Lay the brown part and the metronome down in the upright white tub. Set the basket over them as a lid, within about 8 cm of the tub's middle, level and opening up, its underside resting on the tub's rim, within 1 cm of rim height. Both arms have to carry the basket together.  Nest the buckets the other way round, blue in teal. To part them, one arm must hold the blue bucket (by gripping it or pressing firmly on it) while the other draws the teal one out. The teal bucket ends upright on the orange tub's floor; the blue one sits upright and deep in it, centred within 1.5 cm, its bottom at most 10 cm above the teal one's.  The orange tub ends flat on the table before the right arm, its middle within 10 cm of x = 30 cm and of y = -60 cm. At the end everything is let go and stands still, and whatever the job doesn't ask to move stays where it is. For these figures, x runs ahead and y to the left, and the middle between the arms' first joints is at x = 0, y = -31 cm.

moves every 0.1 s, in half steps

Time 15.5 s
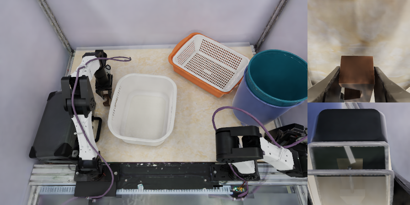C561 R634708328533523592594504465063 L427733389500600496600500507031

R506428501501498494490 L480454535495502498490
R506432501501498494490 L483456512493508492490
R504440502502498495490 L489448500495512487490
R502452501 L494458495497512488490
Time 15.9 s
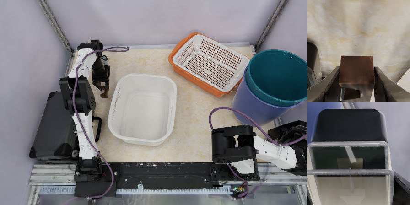C561 R634701328533523591594504465063 L426721396502600500600498505031

R504462500 L510448493501516487490
R504466500501498494490 L524438491507520490490
R506468501501498492490 L523442493508518493490
R507468499501498492490 L525432489511524496490
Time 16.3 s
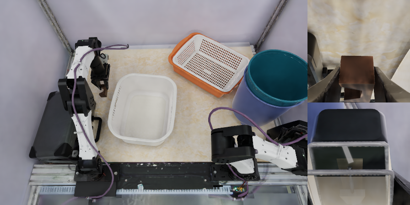C561 R634701328533523591593506465063 L427716394506600500600494500031

R509468500500498489490 L524430487513528499490
R509468500500498489490 L519422473514530502490
R509470500500496489490 L508414462514530502490
R504478500501498492490 L499430462510524502490
